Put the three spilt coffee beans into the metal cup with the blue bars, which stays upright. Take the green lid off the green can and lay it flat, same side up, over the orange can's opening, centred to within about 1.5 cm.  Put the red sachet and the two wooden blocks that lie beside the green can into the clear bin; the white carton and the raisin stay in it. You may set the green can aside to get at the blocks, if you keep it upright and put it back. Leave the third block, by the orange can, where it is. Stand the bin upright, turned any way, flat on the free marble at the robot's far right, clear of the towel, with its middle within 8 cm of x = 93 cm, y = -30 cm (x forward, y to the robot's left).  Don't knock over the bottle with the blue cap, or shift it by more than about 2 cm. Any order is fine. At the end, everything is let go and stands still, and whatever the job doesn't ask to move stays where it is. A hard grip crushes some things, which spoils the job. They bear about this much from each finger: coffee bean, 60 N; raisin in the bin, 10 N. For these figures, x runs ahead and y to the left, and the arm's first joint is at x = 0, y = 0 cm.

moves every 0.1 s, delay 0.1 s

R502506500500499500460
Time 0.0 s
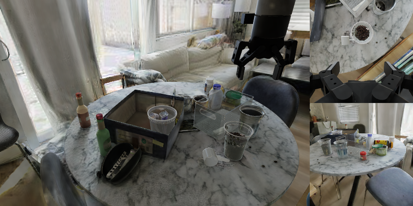C528 R572552374501600501600499493085

R504511500500497500460
R511528499500493500460
R516543498500489500490
R523561497499485500460
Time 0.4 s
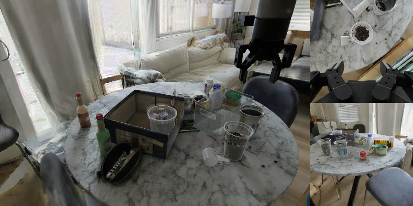C528 R573556374501600502600499496054

R529575497499481500467
R532585496499479500476
R535590496499477500476
R535593495499477500490
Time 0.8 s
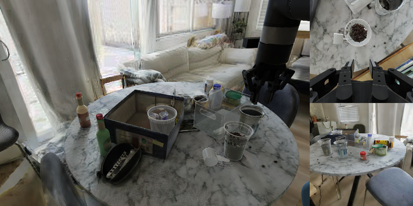C528 R580573374500600501599499512022

R536595495499476500500
R535593494499477500500
R534591494499477500500
R530581494499480500500
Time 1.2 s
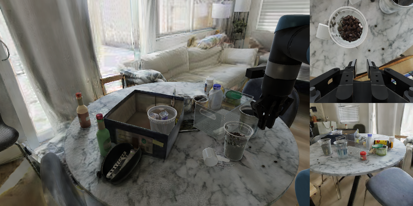C528 R589595374500600501595499531021

R527572494499482500500
R520556495499486500500
R515542495499490500500
R509527496499494500500
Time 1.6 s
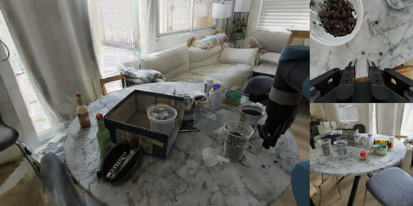C528 R595611374500600501590499544021

R505517496499496500500
R503510497
R502506497
R501504497
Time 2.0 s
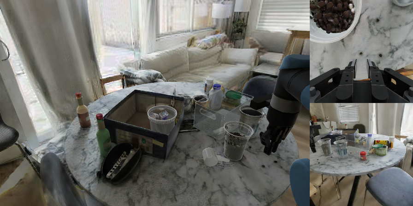C528 R596615374500600501588499547021

R500503497
R500502497
R500502498
hold
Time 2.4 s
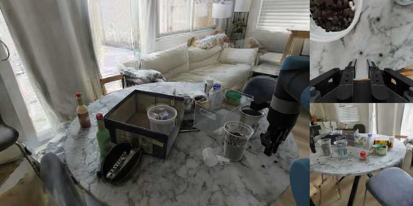C528 R596615373500600500588499548021

hold
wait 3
R499504502
R499509502
R498516503
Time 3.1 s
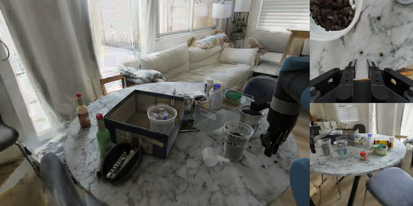C528 R596616373500600500588500547021

R497521503
R497524503
R497526503
R497527502
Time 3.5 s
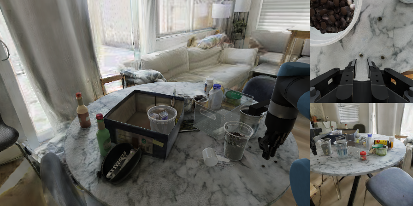C528 R596621374500600500588499547021

R497528502
R498525501
R499523500
R499518500
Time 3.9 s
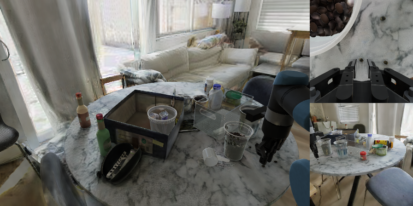C528 R595627374500600500588499547021

R499514500
R499509500
R499506500
R499503499
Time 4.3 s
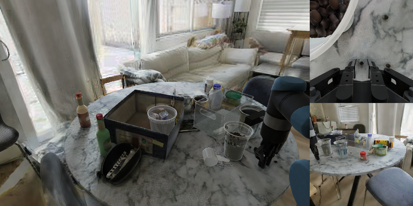C528 R595630374500600500588499547021

hold
hold
hold
hold
R500500500500500500479
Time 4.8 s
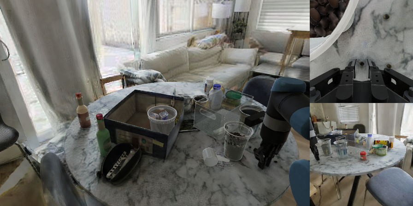C528 R595631374500600500588499547021

R500500500500500500479
R500500500500500500479
hold
R500499500500500501491
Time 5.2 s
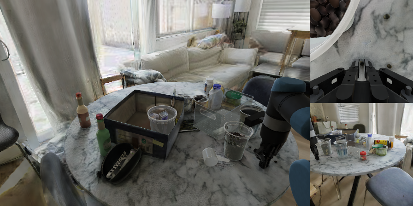C528 R595631374500600500588499547009

R500499500500500501491
R500494500500500500491
R500489500
R500476500
R500464501
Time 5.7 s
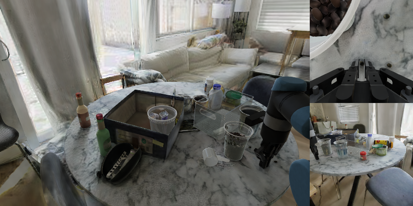C528 R595629374500600500588500547009

R501444502
R501428502
R501416502
R500410502
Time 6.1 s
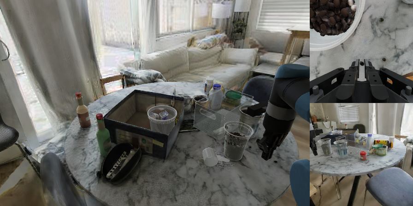C528 R595616374500600500588500547009

R501417510
R502427518
R505447538
R507465556
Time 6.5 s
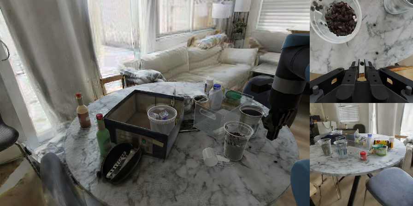C528 R595597377500600500588500547009

R510481575
R512492589
R512499594
R513503596
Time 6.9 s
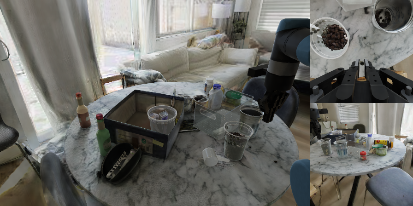C528 R597593394500600500588500547009

R511504586
R510505576
R508504559
R506503545
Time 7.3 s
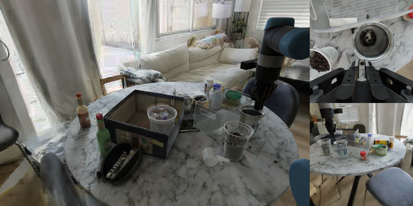C528 R599594414500600500588500547009

R505502529
R503501518
R502500511
R502500507
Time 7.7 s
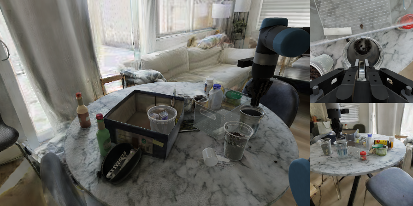C528 R600594420500600500588500547009

R501499505
R501499503
R501499503
hold
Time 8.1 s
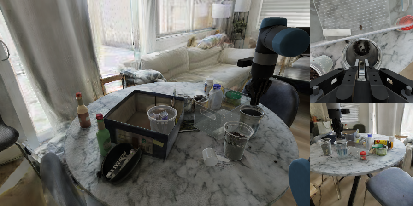C528 R600594421500600500588500547009

hold
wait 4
R499505499
R499510499
R499523499
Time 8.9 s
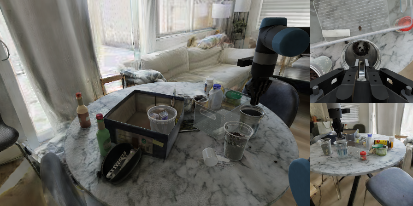C528 R600594422501600500588499547009

R498536499
R498543499
R498547499
R498540498
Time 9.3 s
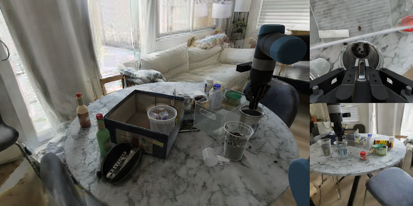C528 R600602422501600501588499547009

R499533498
R499522497
R499514497
R499508498
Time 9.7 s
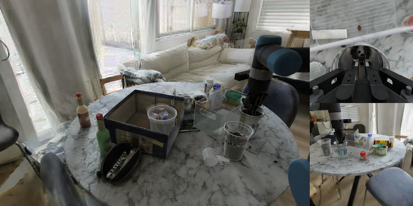C528 R600609422501600501588499547009

R499505498
R499503498
R499502498
R499501498
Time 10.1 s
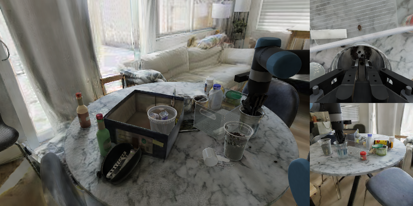C528 R600610422501600500588499547009

hold
hold
hold
hold
R500499500500500501514
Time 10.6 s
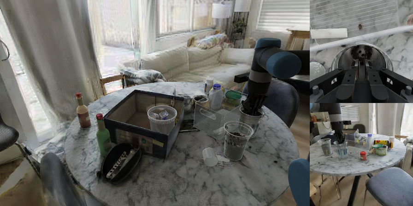C528 R600611421500600500588500547009

R500499500500500501510
R500499500500500500510
R500499501500500500510
hold
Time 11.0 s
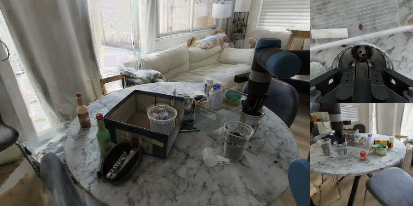C528 R600611421500600500588500547020

hold
hold
hold
hold
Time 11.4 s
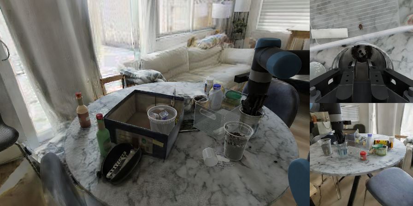C528 R600611421500600500588500547019

hold
R500494500
R500488500
R500471500
R500456500
R501448494
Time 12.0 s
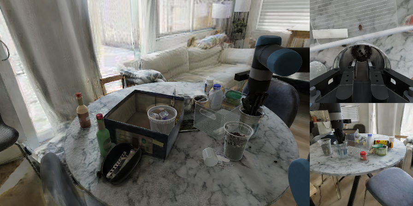C528 R600606422500600500588500547019

R502445488
R506456470
R510469454
R514483434
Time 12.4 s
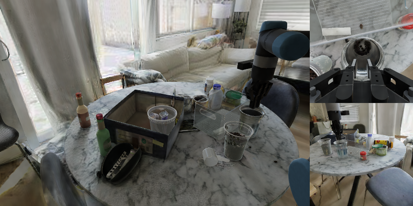C528 R601594418500600500588500547019

R517494417
R519503407
R519509402
R517523411
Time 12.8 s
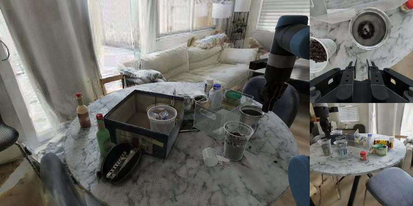C528 R605592398500600500588499547019

R515535422
R511553442
R507567459
R504570475
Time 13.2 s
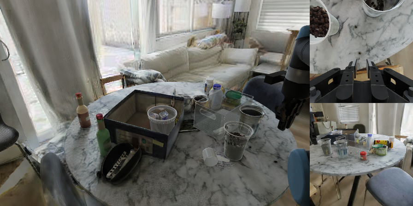C528 R609601381500600500588500547019

R502568486
R501555492
R500543495
R500528496
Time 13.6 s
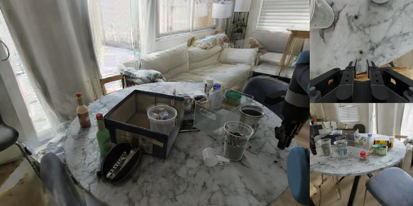C528 R610616378500600500588499547019

R499517497
R499510497
R500506498
R500504498
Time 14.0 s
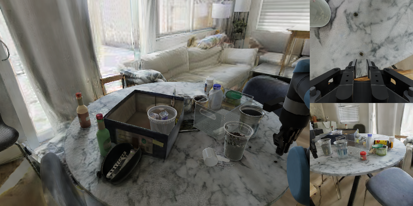C528 R610619378500600500588499547019

R500503498
R500502498
R500501498
hold
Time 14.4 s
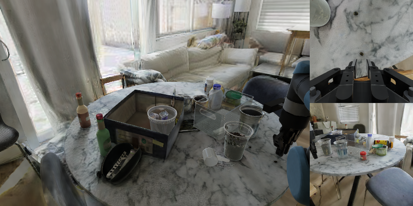C528 R610620378500600500588500547019

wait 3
R499503502
R498507504
R497513506
R496517506
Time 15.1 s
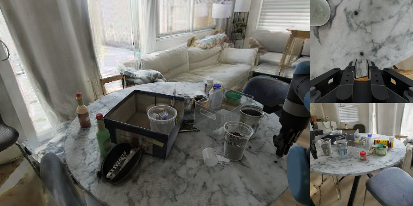C528 R610621378500600500588500547019

R496520506
R497522505
R498521504
R498520502
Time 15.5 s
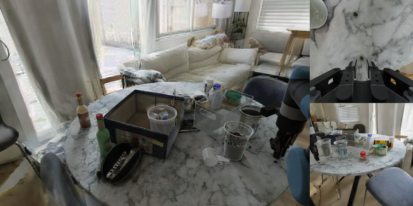C528 R609626379500600500588500547019

R499517501
R499514501
R499510501
R499506500
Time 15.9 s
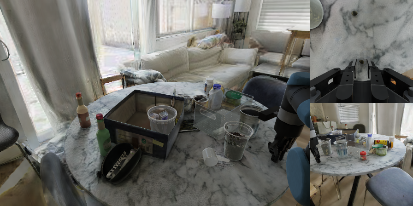C528 R609630380500600500588500547019

R499504500
R499502500
hold
hold
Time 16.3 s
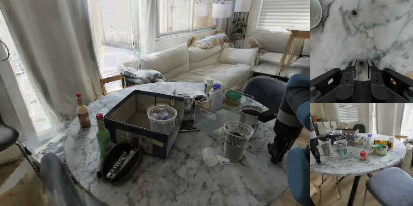C528 R609630379500600500588500547019

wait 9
R500501500
hold
hold
hold
hold
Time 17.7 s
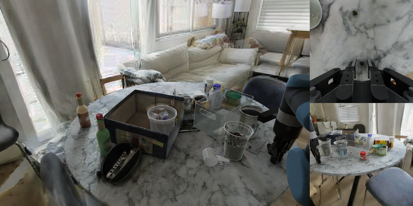C528 R609631380500600500588500547019

hold
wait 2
R500500500500500500481
R500500500500500500481
R500500500500500500481
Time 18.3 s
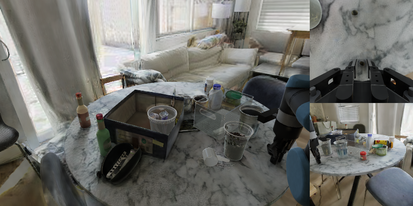C528 R609631380500600500588500547019

hold
R500500500500500500491
R500500500500500500490
R500494500500500500490
R500488500
R500473500
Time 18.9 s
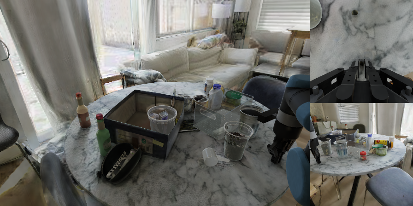C528 R608630379500600500588500547010

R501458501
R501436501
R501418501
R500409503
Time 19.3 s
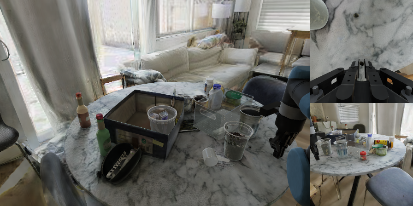C528 R609620380500600500588500547010

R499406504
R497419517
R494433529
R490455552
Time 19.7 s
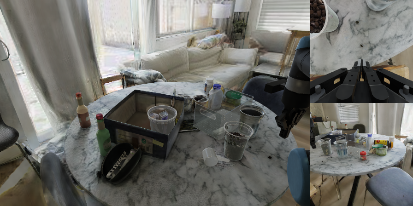C528 R608599382500600500588500547001

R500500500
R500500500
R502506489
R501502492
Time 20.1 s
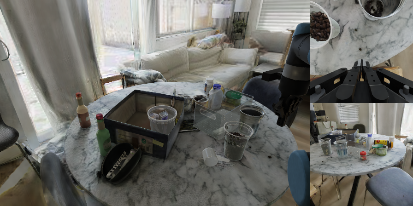C528 R608596385500600500588500547001

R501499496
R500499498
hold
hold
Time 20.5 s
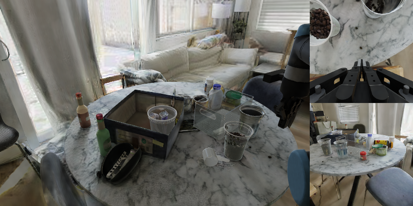C528 R608596384500600500588500547001

hold
R500507499500500500520
R500514499500500500520
R500534499500500500520
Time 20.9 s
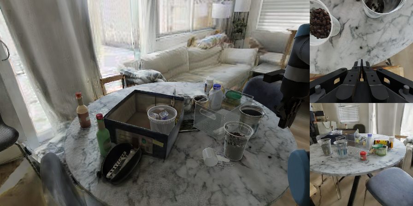C528 R608597384500600500588500547001

R500552498500500500519
R500562498500500500506
R500567497
R499557497
